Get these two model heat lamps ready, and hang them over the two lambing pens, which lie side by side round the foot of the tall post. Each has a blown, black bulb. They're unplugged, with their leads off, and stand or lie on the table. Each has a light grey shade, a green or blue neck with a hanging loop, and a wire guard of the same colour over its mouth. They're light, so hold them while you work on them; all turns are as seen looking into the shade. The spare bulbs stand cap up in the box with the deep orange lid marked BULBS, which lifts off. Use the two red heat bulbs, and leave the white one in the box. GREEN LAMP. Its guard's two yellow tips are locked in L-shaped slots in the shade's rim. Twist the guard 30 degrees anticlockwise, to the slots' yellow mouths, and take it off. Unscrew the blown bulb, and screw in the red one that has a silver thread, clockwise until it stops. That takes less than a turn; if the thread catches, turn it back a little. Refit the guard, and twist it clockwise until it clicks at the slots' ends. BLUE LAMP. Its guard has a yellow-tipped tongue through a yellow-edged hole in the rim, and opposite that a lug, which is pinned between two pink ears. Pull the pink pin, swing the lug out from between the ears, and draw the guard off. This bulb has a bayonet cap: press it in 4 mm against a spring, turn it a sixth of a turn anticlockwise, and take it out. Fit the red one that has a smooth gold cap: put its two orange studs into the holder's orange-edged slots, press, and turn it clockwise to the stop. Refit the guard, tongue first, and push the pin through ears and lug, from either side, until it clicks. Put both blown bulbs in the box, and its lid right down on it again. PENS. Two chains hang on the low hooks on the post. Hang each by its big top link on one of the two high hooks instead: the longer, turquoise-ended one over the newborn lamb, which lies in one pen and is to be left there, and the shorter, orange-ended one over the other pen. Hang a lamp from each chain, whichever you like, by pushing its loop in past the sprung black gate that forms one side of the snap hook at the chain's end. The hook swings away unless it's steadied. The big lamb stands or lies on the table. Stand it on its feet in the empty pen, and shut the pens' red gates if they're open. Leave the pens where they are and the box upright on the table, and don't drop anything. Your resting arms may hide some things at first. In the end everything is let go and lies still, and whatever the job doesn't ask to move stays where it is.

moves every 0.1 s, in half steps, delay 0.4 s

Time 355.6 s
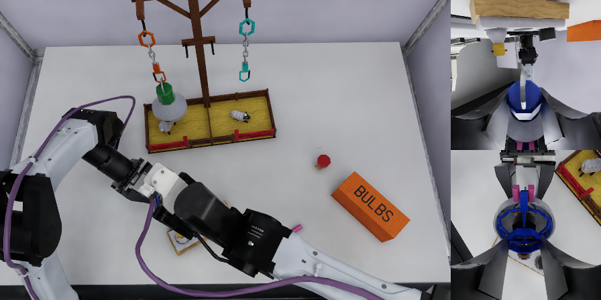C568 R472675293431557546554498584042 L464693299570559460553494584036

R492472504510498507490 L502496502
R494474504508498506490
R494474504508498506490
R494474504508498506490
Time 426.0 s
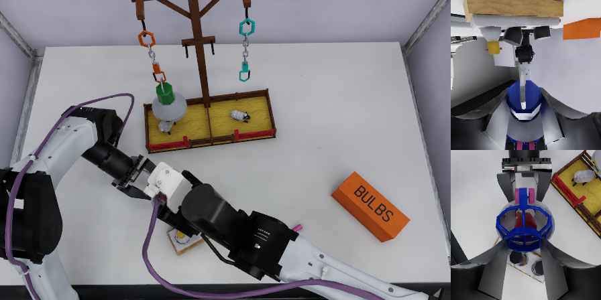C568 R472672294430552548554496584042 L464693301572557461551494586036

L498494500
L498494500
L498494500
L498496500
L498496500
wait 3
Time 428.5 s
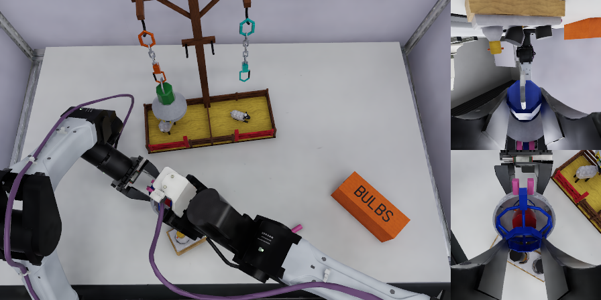C568 R473675293429552548554496584042 L464693301572558461552493585036

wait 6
R500504502496498492490
R500506502493500486490
R498506502489500481490
R494510504485500477490
R492514506485500475490
R490514505485502475490
R492514506485502475490
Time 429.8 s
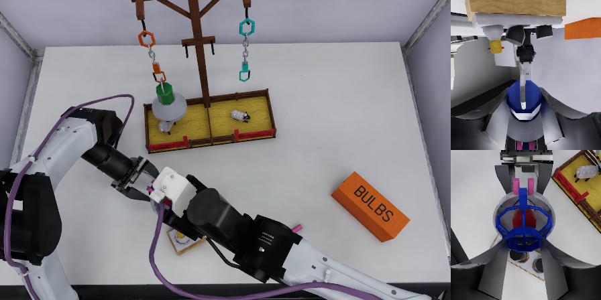C568 R473675293430553547554496584042 L464692300572557460552494585036

R492512504485502475490
R492512504485502475490
R492512504483502475490
R494512502487502481490
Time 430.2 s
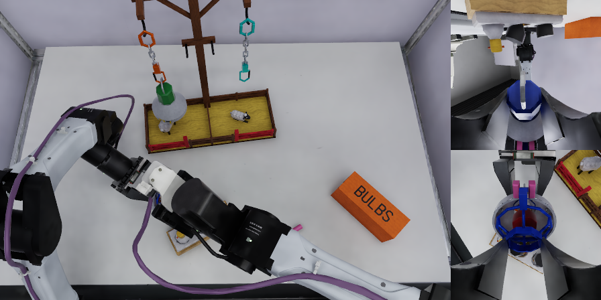C568 R472675294435563544553496585042 L464692300572557460552494585036

R496510502491502487490
R498508498494502494490
R498508500496502496490
R496508500496502496490
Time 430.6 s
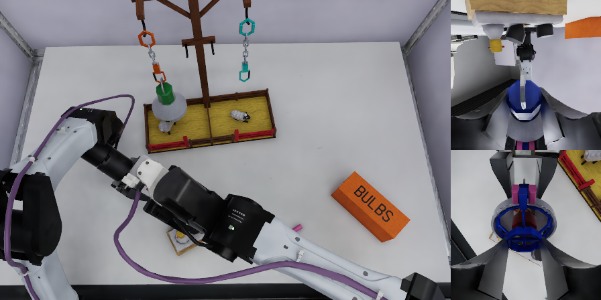C568 R471676294443572540553495585042 L464692300572557460552494585036

R496508500496502496490
R498508500496502496490
R498508500
R498508500
R498508500
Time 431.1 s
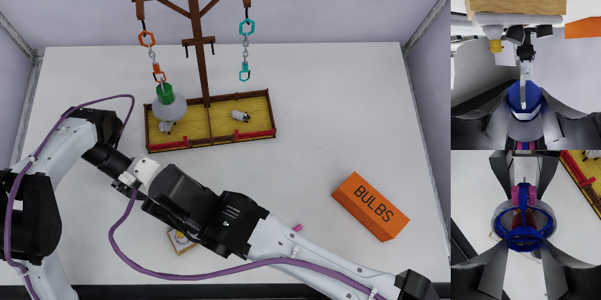C568 R471676295444573539553495585042 L464692300572557460552493585036

R500508500
R500506500
R500506500
R500506500
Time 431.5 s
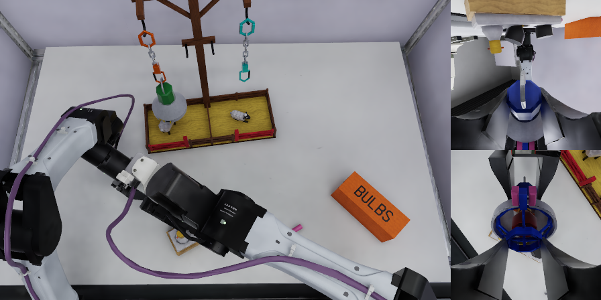C568 R471676295445574539553495585042 L464692300572557461552493585036

R502506500
R502504500
R502504498
R500504498
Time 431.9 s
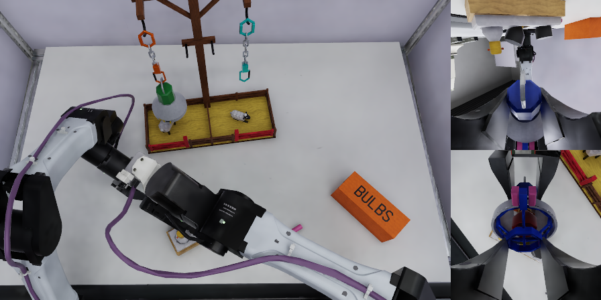C568 R471676295446574539554495584042 L464693300572558461552493585036

R502504498
R502504500
R502504500
R502504500
R502504500
R502504500
hold
R500500500
R498498500
R498498500500500498519
R498498500500500498519
R500498502500500498518
R496484506
R492472508506500508500
R492472506506500508500
R492472506506500508500
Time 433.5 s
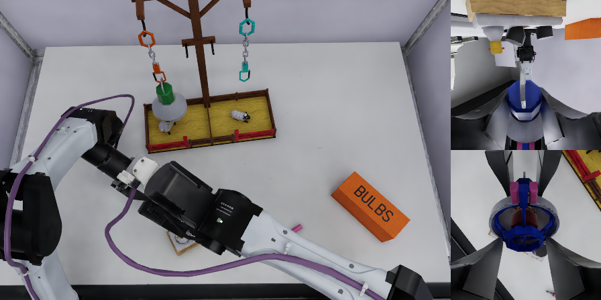C568 R471679294448577537554496584059 L464693300571558460552494585036

R513446491506500508500
R533422476506500508500
R570436472506488494495
R598458469509476480495
R615508476508460464490 L498504500
R627562479505448448493 L498504500
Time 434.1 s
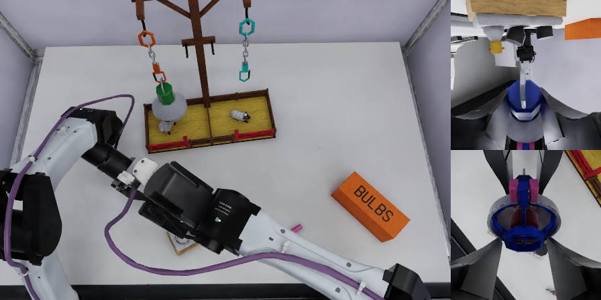C568 R472679294449578537554495584060 L464692300572557460552494585036

R633600481497440442490 L498504500
R631606479495434444494 L498504500
R625596477491428453490 L498504500
R622584475488424463494 L498504500
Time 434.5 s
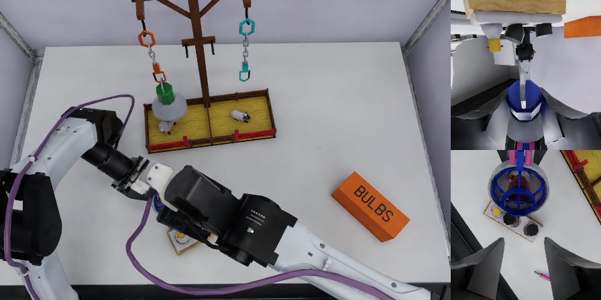C568 R484671290450579536546488588051 L464692300572556461551494586036

R615578476485422473488 L498504500
R616580474481422479492 L498504500
R614584470479420489494 L498504500
R610586468476420495500 L498504500
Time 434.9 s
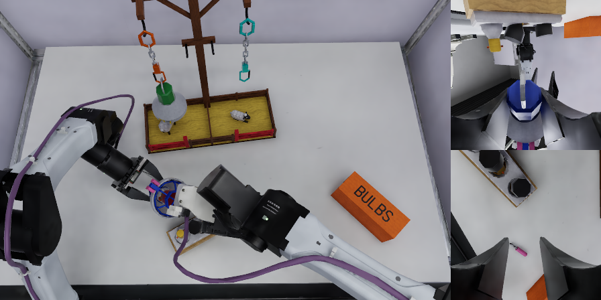C568 R504688289468592522518483597040 L464692300572556461551494586036

R606586466474420505500 L498504500
R600584465473420511500 L498504500
R564558469479436513500
R526536467483452511500
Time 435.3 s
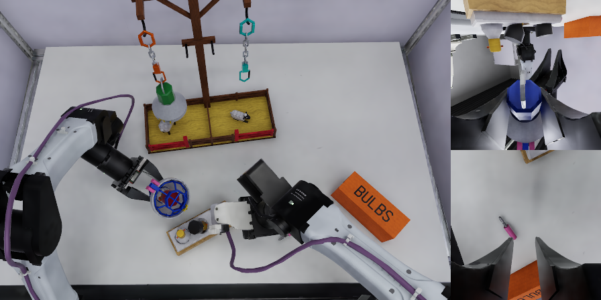C568 R523701288476597506488491599030 L464692300572556461551494586036

R496520468487468509500
R490514465488478507500
R494514464486486505500
R496514464486490503500
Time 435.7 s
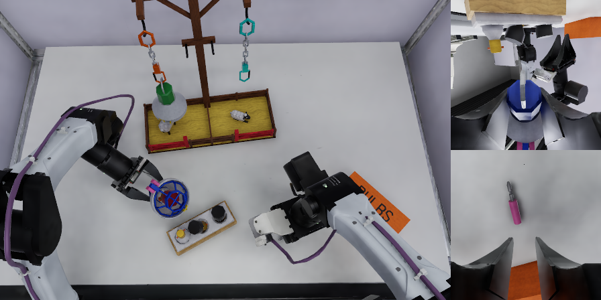C568 R539710288476597493465499594030 L464692300572557461552494585036

R498514466486492503500
R499510474488496501500
R501506484494498500500
R500502494
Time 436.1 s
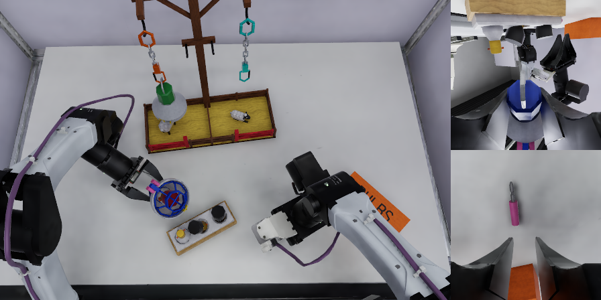C568 R539711287474596489454497589030 L464693300572557461552494585036

hold
hold
R502498502
R502498502
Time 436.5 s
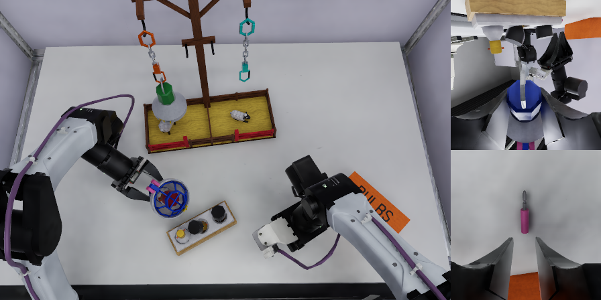C568 R539713283473595483451502587030 L464693300572557461552494585036

R502498502
R502498502
R502498502
R502498504
R502498502
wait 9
R500518504
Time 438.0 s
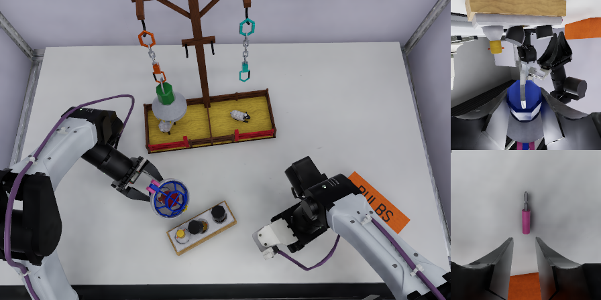C568 R539713283474595483451502587030 L464693300572557461552494585036

R500530504
R498540506
R497532510
R495532512
R495530512
R497532510
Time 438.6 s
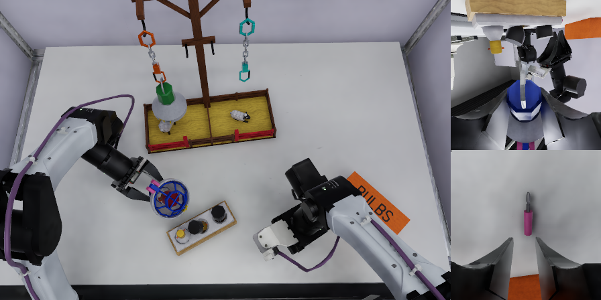C568 R539714282474595483451502587030 L464693300572557461552494585036

R497530510
R497530510
R497528510
R498528508
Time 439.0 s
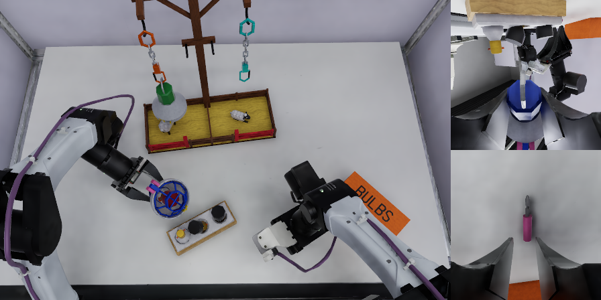C568 R539718283474595484451501587030 L464693300572557461552494585036

R498522508
R500516508
R500512506
R500510504
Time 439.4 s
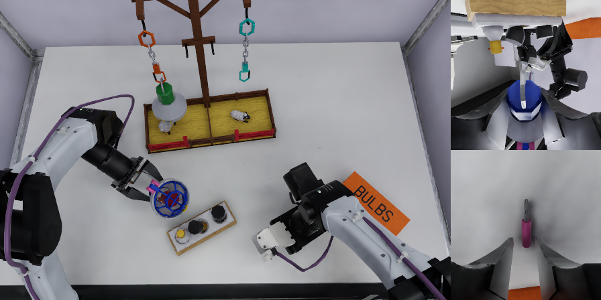C568 R539721283474595484451501587030 L464693300572557461552494585036

R500510504
R500510504
R500508502
R498504502
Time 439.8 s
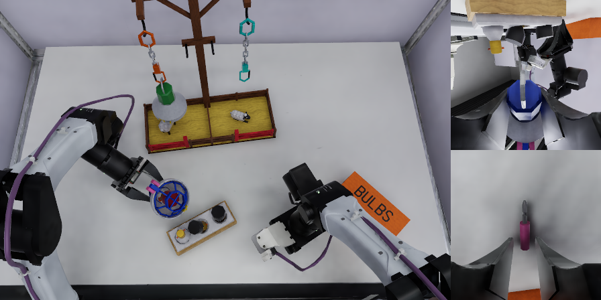C568 R539722284474595484451501587030 L464693300572557461552494585036

R498500502
R500500502
hold
hold
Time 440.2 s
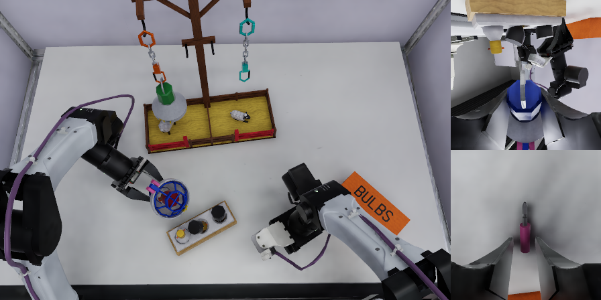C568 R539723284474595484451502587030 L464693300572557461552494585036

R498500500500498502470
R498500500500498502470
R498500500500498502482
R498500500500498502490
R498500500500498500490
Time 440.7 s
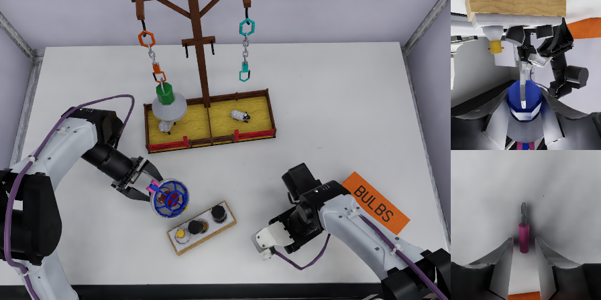C568 R539723284474595484451502587024 L464693300572557461552494585036

R498500500500500500490
hold
hold
hold
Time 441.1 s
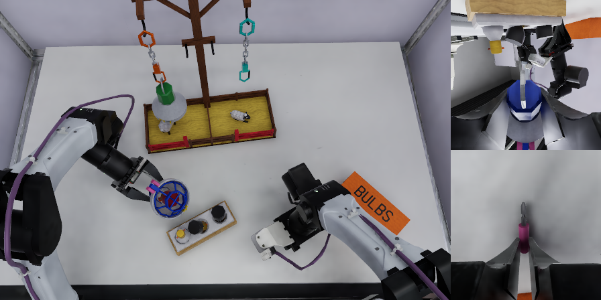C568 R539723284474595484451502587011 L464693300572557461552494585036

hold
R498460498
R496422498
R466388494500526492490
R438368491505552486490
R413374475505578480490
R414388465503602478490
R418398468503618482490
R419402476507628488490
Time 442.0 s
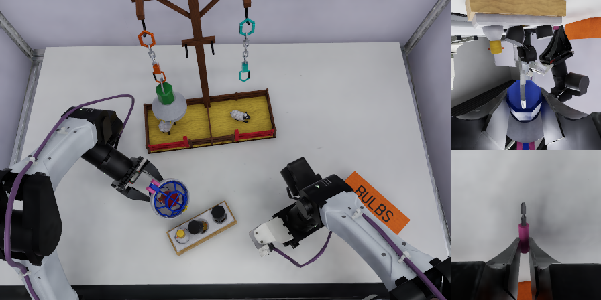C568 R535715285474595486454501589011 L464693300572557461552494585036

R417410481508630496490
R415418483508630502490
R413422483509628513490
R411422487511628521490
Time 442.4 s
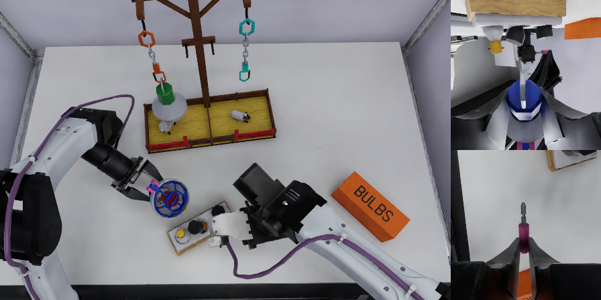C568 R518698282476597498487499599012 L464693300572557461552494585036

R410424489510624531490
R406426493510622537490
R406430495508618544490
R402430499505616550490
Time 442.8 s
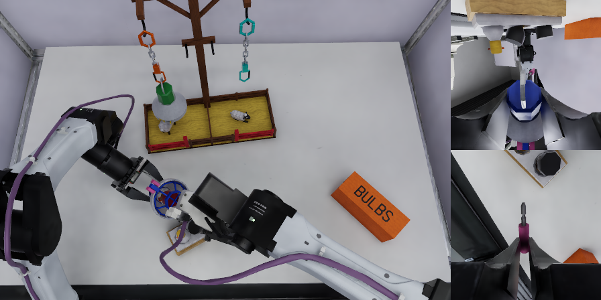C568 R503686279478597513540497592012 L464693300572557461552494585036

R402434501503612558490
R398432502503610564490
R396432504498606570490
R389430508498602576490
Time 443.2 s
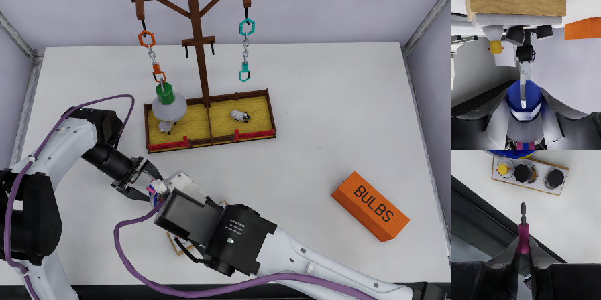C568 R488677276473593527579505561012 L464693300572557461552494585036

R387428512494600582490
R385428514491596588490
R386450526492582578490 L503470490496500500490
R390476536494568568490 L507440478494498500490
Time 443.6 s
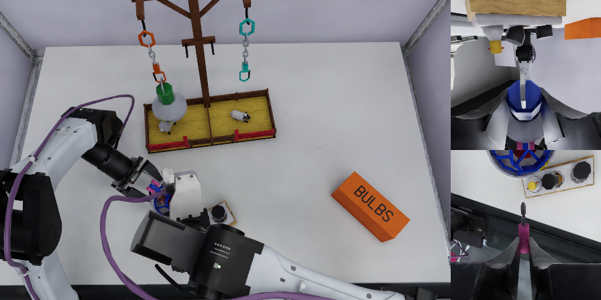C568 R476671272468587538595527519012 L464693300572557461552494585036

R427494560500554546490 L512448461488496497490
R460500578502544532490 L517466447484494497490
R482486565507532522490 L516488455482494497490
R493474554509522519490 L515500475484496497490
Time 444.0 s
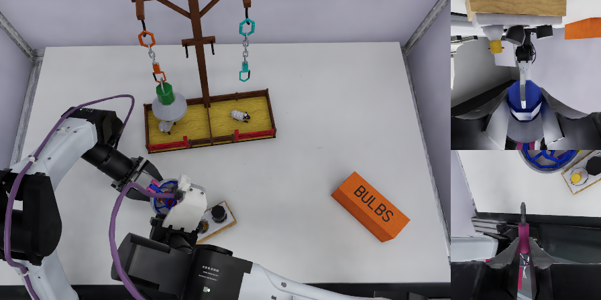C568 R462666271458578546582555481012 L464692300572557460552494585036

R494474536511516513490 L512500499492498498490
R495478526509512511490 L510498505496496498490
R497478524510512509490 L508498504
R497478522510512509490 L510498505
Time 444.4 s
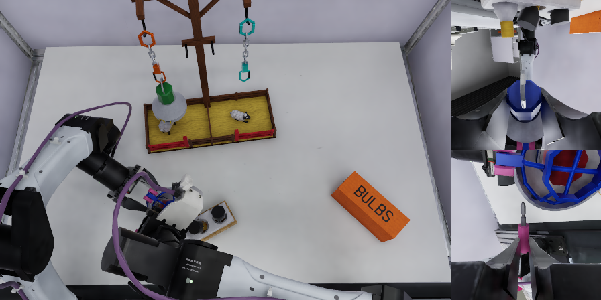C568 R456670277457575550571562467012 L464687293572555458551498586036

R497480520510510509490 L508498504
R499484514506506506490 L506500504
R500488508504504504490 L504500504
R502492504 L502502504
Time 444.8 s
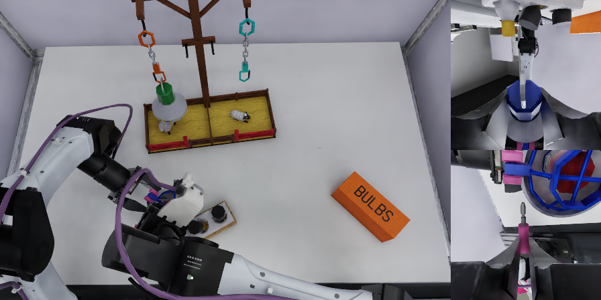C568 R456669278457574552569564466012 L465687293573554458550500587036

R504494500
R504496498
R502496498
R502496498
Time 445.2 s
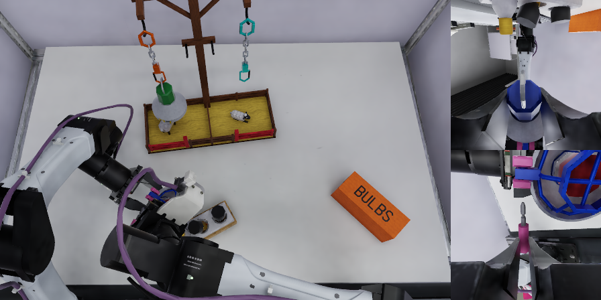C568 R455667280457571556566567466012 L466687293574553458549500587036

R502496498
R502496498
R502496498
R502496498
R502496498
R502496498
R502496498
hold
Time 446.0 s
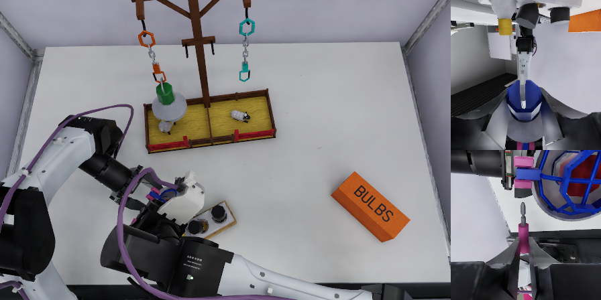C568 R455667280457571556565567465012 L466687293574553458549500587036

hold
hold
hold
hold
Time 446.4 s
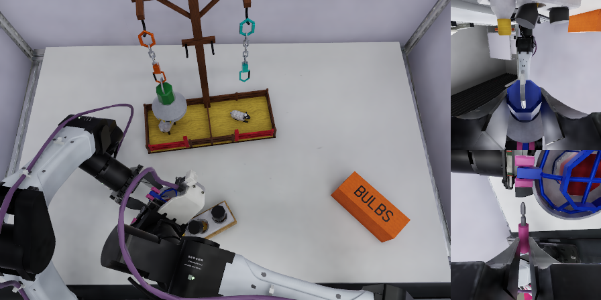C568 R455666281457570557565568466012 L466687293574553458549500587036

R502504504
R506504508500502500490 L500500498
R507504514
R507502514500504500490
R505498516
R503498514500504500490
R501498510
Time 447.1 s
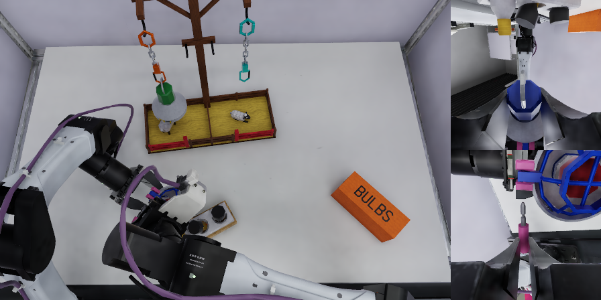C568 R456667281458570557565568465012 L466687293574553458549500587036

R500496504
R498498502
R498496502
R498496502
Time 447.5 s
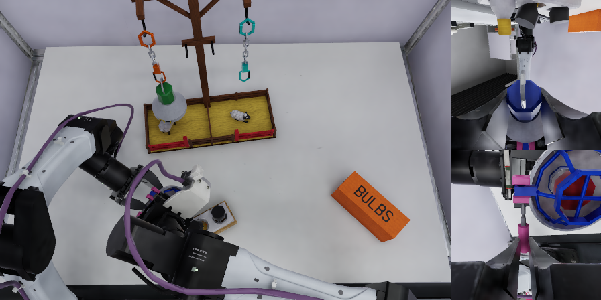C568 R457667284459571558564567463012 L466687293574553458549500587036

R498498502
R498496500
R498496502
R498496502
R496498502
R496500500
R496502500
R496504500
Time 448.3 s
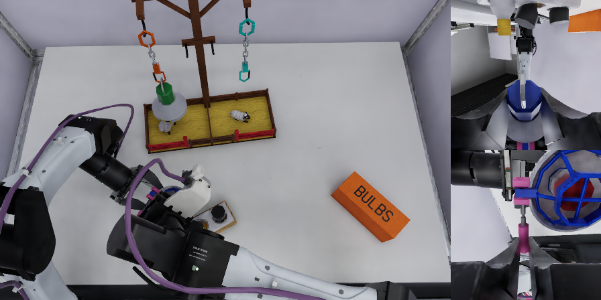C568 R458667284459571558564567463012 L466687293574553458549500587036

R496504500
R496504500
R496504500
R498504500
R498504500
R498504500
R498504500
R498504500
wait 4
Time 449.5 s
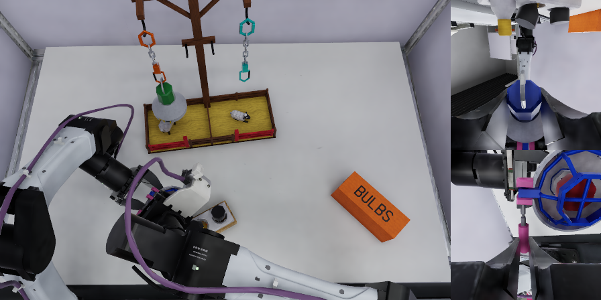C568 R457666284459571558564567463012 L466687293574553458549500587036

L502496498
L502494498
L502494498
L502494498
L502494498
L502494498
L502496498
L502496500
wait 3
R502502506
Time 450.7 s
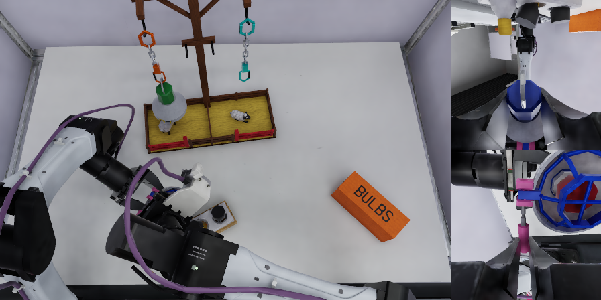C568 R457666284459571558564567463012 L466687293573554458550500587036

R505502510500502500490
R505502512
R507502516
R509502521500504500490
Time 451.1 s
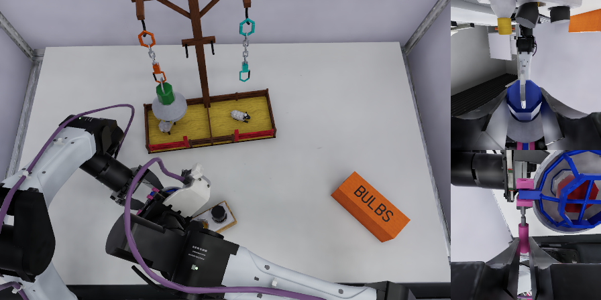C568 R457666284459571558564567463012 L466687293573554458549500587036

R511502521
R513500525500506500490
R514500531500508500490
R514500531500508500490
R518500535502510500490 L500498498
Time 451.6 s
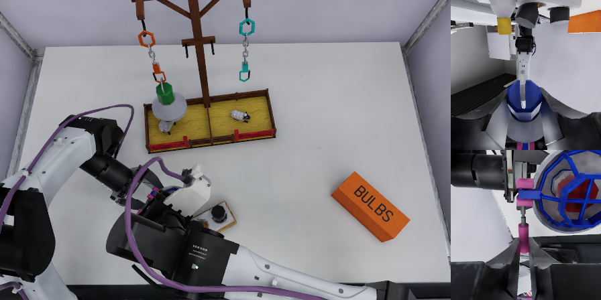C568 R457666285459571558564567463012 L466687293573554459549501587036

R520500541502510500490 L498496496
R520500541502510500490 L498496496
R522500545502512500490 L498496496
R524500545502512498490 L498496496
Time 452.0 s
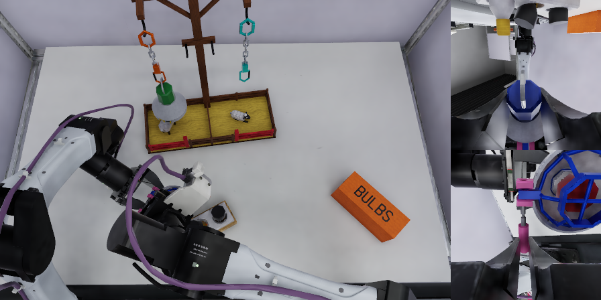C568 R458666285459571557564567462012 L466687293574554459549500587036

R526500545504512498490 L498496494
R520502535504510498490 L500496496
R511502517504506498490 L500498498
R511502515504504498490
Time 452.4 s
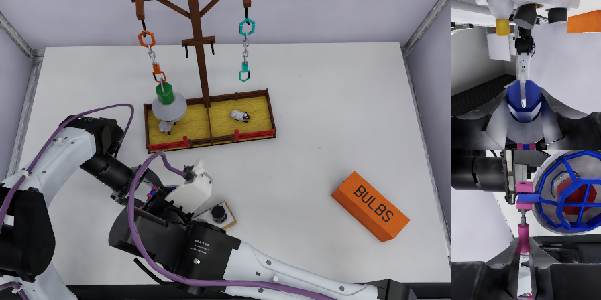C568 R458666287459571557563567461012 L466687294574554459549500587036

R511502515504504498490
R511502515504504498490
R509502513504504498490
R509502513502504498490
